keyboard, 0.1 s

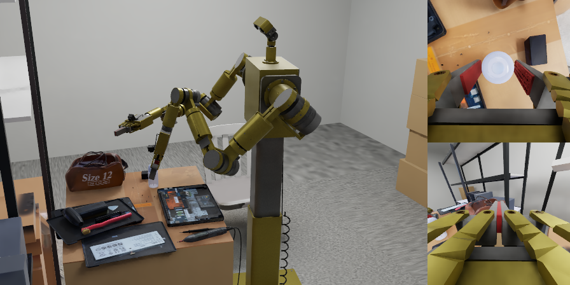R -429 694 2028, -50 6 -86, -86 8 51, 0. L -248 794 1803, -31 95 2, 6 0 100, 56. Base. Head 0 43. Camera 852, 0 34 94, 100 0 0

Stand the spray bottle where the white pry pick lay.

L> d1 r3 s2 z2
